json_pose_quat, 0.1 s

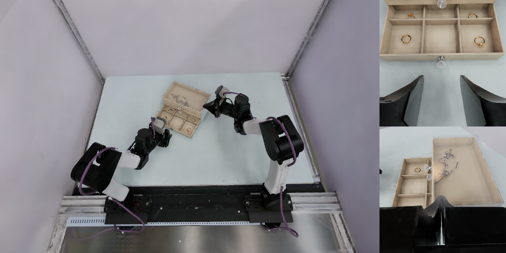R 429 -50 149, 49 87 -8, 87 -50 2, 0. L 332 149 61, 82 -44 -35, -47 -88 0, 52. Camera -177 4 972, 51 2 -86, -1 -100 -3
{"right": {"position": [0.429, -0.050, 0.149], "rotation": [0.336, -0.632, -0.374, -0.591], "gripper": 0.000}, "left": {"position": [0.332, 0.149, 0.061], "rotation": [0.141, 0.798, -0.200, 0.550], "gripper": 0.052}}

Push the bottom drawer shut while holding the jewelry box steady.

{"right": {"position": [0.446, -0.032, 0.139], "rotation": [0.348, -0.627, -0.388, -0.579]}, "left": {"position": [0.341, 0.146, 0.039], "rotation": [0.137, 0.810, -0.202, 0.533]}}
